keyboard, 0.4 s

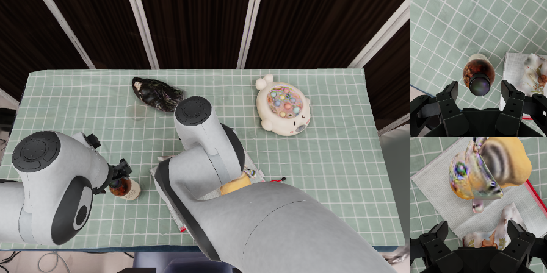R 3 734 198, 7 100 -1, -13 -1 -99, 85. L -250 679 114, 0 100 2, 84 -1 55, 63. Camera 872, 0 94 35, 100 0 0

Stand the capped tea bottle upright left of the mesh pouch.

L> r38 z22
